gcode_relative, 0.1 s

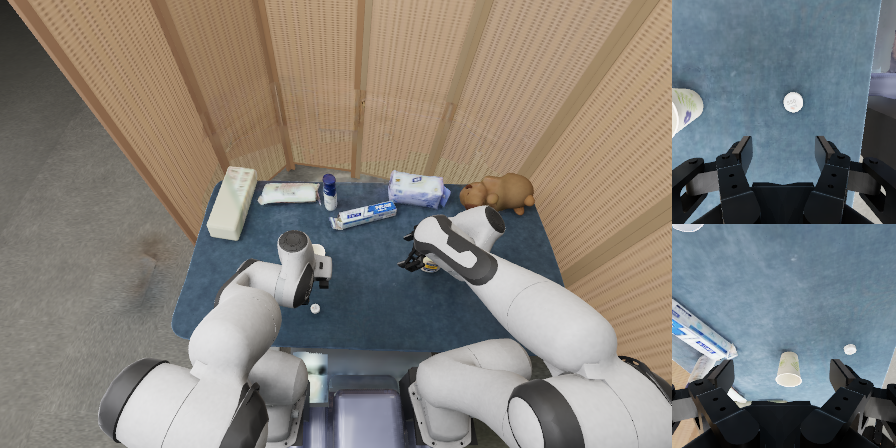R 362 -149 241, 20 49 -85, -95 29 -5, 85. L 275 158 151, 2 0 -100, -100 1 -2, 56. Camera -128 38 1174, 54 2 -84, 0 -100 -2

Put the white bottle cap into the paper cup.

T1 G91 G1 X1.9 Y6.1 Z-5.0 A1.7 B-0.4 C-0.7 S85.0
T2 G91 G1 X-2.1 Y-4.1 Z-11.6 A0.0 B0.0 C0.0 S55.7
